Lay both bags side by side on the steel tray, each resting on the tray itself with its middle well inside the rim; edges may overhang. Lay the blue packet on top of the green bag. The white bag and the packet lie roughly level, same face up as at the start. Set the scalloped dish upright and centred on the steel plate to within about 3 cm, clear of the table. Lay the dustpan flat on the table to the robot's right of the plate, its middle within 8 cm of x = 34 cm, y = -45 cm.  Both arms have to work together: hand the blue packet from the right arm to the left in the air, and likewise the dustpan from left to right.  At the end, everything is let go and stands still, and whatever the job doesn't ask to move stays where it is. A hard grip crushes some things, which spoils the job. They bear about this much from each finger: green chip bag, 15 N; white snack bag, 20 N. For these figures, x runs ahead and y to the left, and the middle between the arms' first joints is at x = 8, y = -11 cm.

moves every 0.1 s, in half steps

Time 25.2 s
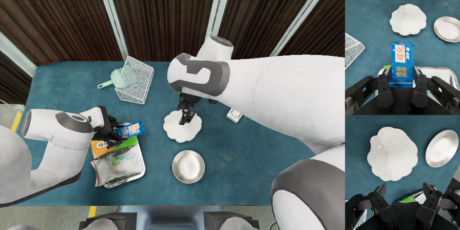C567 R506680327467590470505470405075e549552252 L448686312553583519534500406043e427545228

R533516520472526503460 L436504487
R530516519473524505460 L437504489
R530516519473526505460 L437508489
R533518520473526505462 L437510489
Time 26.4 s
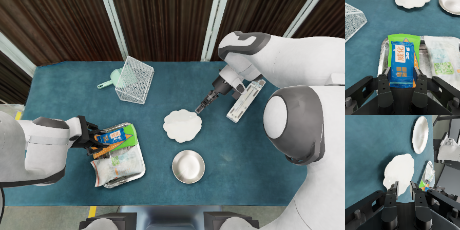C567 R527690337435559451465421451024e563573278 L428698309553583519533500406048e428548243

R535518519473526505500 L502498499500500500526
R535518523473526505500 L502498496500500500518
R528514518476522503500 L494488494498500501509
R523510514480516503500 L487476494
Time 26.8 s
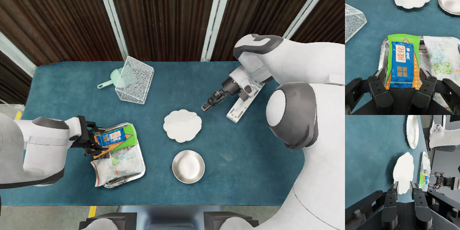C567 R534693341426548454460412473024e569581283 L427697308553583519533500406070e427547240

R510506508491508501500 L481456493
R502502503 L482450490
L488458491
L494468494
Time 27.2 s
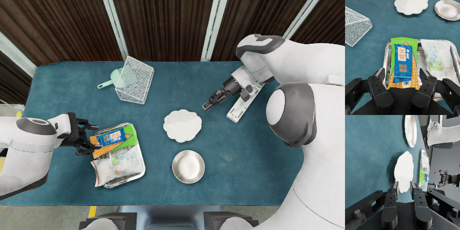C567 R535694341424546454460411476024e570583284 L424688307553583519533500406070e422545228

L500474496
L502472499
L501478497
L501484495
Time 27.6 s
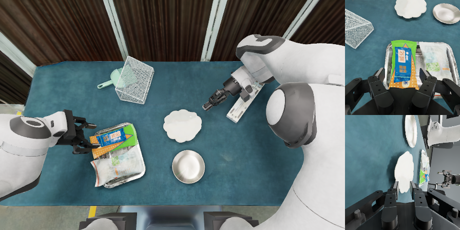C567 R535694341424547454460412476024e570583284 L424683307553583519533500406070e420544222

L502490496
L502488499
L501488497
L502484499
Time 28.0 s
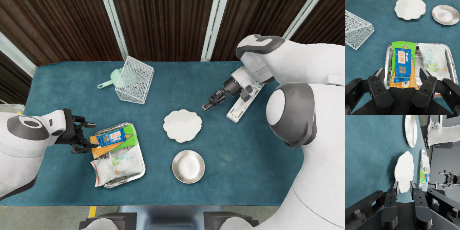C567 R535694341424547454460412476024e570583284 L424680307553583519533500406070e420544219

L501486497
L501494497
hold
hold
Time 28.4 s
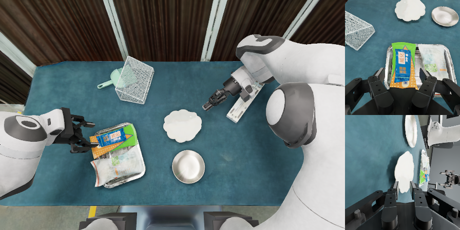C567 R535694341424547454460412476024e569583284 L424679307553583519533500406070e420544218

hold
R496514498 L500502512500500500480
R492530495 L494504525498498501480
R486550492 L490510548498498501483
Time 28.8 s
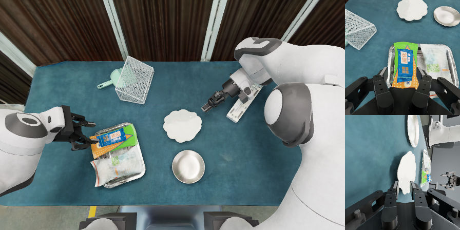C567 R533700340424547454460412476024e569585285 L423680312552583518534500406050e421545223

R482558490 L489512563499498503493
R477540488 L489512570499496503500
R472518484 L487512567
R473500486 L486512565499496503500
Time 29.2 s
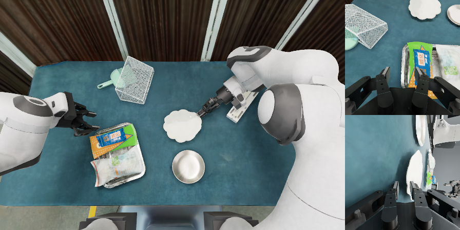C567 R529706338424546454460411476024e568587287 L420682324550585519536500407050e425546236

R477496486 L485512568498496504500
R488498491500500500476 L488512568
R498496497500500500476 L488512568499496503500
R501496502500500500479 L483512569
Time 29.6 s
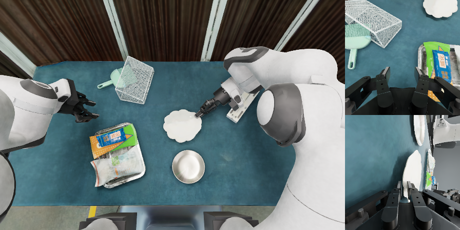C567 R526705336425547454460412476011e567586286 L417685337547586519538500408050e428551249

R501496502500500500488 L488510566499496503500
R500498500500500500490 L485512568498496504500
R500498500501500502490 L485512568
R500486500501500502490 L487512567499496503500
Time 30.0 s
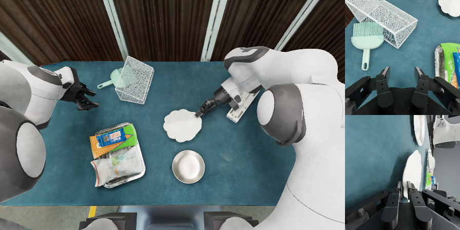C567 R526705337424547454460412476011e567585286 L414687351544588519541500409050e431556259

R500474500 L485510568499494503500
R499456498 L485512568
R499448498 L488512568498496501500
R501458497 L484512566497496502500
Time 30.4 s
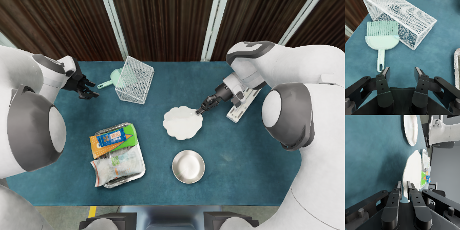C567 R526696337424547454460412476011e567581283 L411690364542589520544500410050e432563269

R501476497 L487508559
R501490497 L493506542499498503500
L493506530
L495504526
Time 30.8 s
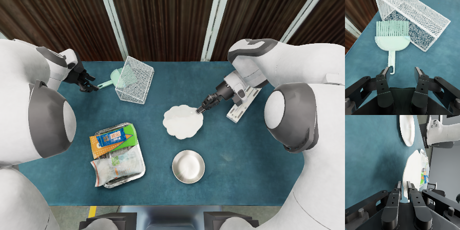C567 R526694337424547454460411476011e566579282 L409691372540589520545500411050e432568274

L493504530499498503500
L494506525
L496504516
L497500511
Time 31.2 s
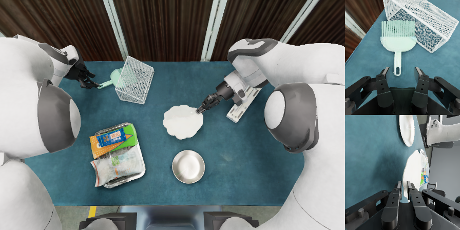C567 R526694337424546454460411476011e566579282 L408692377539590520546500411050e432571277

L497500511
L497502514
L497504518
L498504515498498501500
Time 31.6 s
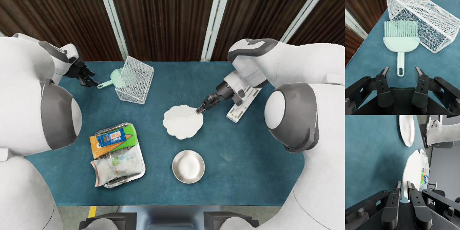C567 R526694336424546454460411476011e567579282 L408692379539590520546500411050e431572278

L498500508
hold
hold
hold
R499500487500494500490 L500510500
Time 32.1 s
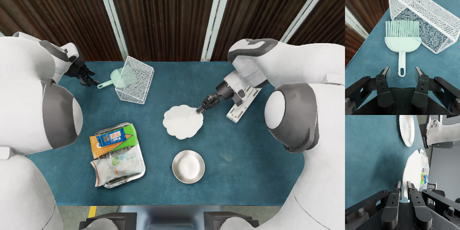C567 R526694336425546454461411476011e566578282 L407692380539590520547500412050e431573279

R497500472500490500490 L500522500
R496500451500482500490 L500540500
R495502438500476500490 L499548505
R493502431499474498490 L499544505
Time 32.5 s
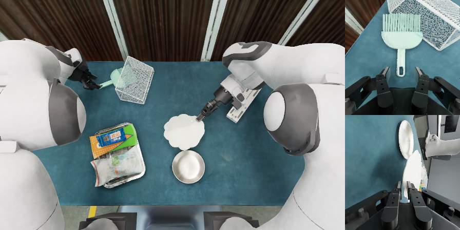C567 R526694326432546443465411471011e565576280 L407700379538590519547499411050e431576281

R493502434502474499490 L499534505
R496500432502474499490 L500526504
R496498432500474500490 L500526504
R496500432500474500490 L500526504
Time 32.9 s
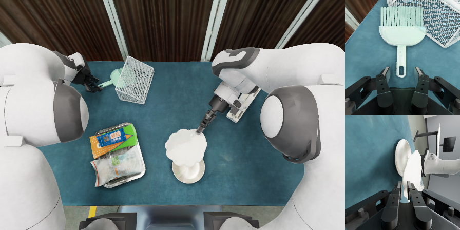C567 R525694311445546431471411464011e561573278 L407706379539590519547499411050e430580284

R495502433500474500490 L500522504
R495510438502476499490 L499510503503502501460
R494518440502478499490 L498502504503502501460
R498532466502488499490 L499498503502500499460
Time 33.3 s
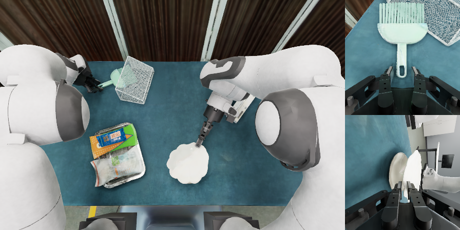C567 R523696299457546422477411460011e558571277 L407708380538590519546500411033e430581285

R500542488 L499500503500500500468
R504538502 L501500502500500500477
R503530501 L501500502500500500484
R499512503501500502514 L493490500500500500484
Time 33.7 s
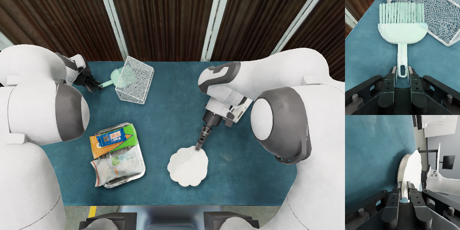C567 R524703298457547422477412459011e558574279 L407708380538590520546500411021e429581284

R499504503501500502513 L484480500500500500484
R498500501500500500513 L465470496
R499502498500500500505 L453466491
R505500511 L444470489
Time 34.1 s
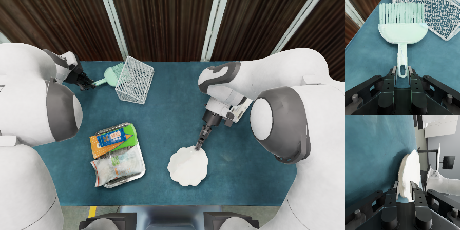C567 R524703299457547423477412459024e558575280 L399703379538590520546500411021e427579283

R511498522 L444472492
R518484534 L449466493
R521472534501498502500 L454456493
R512446521508494502500 L468434494
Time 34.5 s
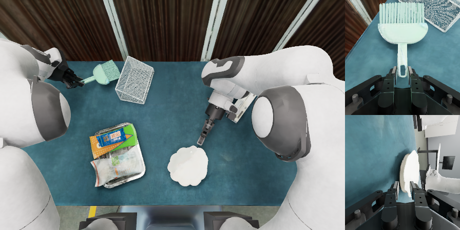C567 R527697306458548423479412457024e559572277 L388693378538590520546500411021e423576280

R504428507514492503500 L478422495
R498424492516494504500 L488424496
R498436489515494505500 L491436496
R499464491509496504500 L493460497
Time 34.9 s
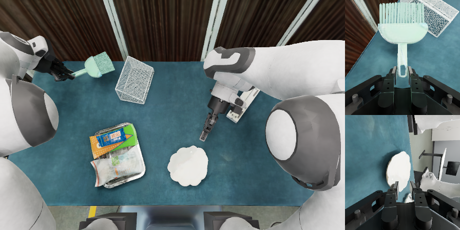C567 R527684305460554426483416448024e558564269 L386680378539590520546500411021e422571276

R498478497505498501500 L496474498
R499492498 L498490497
L501496497
hold
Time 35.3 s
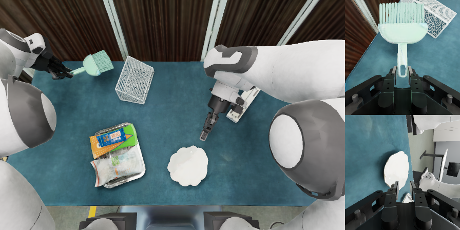C567 R527682304460555427484417447024e558562267 L386678377539590520546500411021e422570275

hold
hold
hold
hold
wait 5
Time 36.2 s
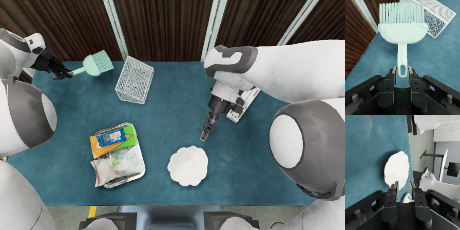C567 R527682304460555427484417446024e557561266 L386678377539590519546500411021e422569275

R491490505508496502531 L510500494
R485478509516492504531 L522500487
R473462514525488506528 L540500473
R467454515529486508519 L550500467501502502490
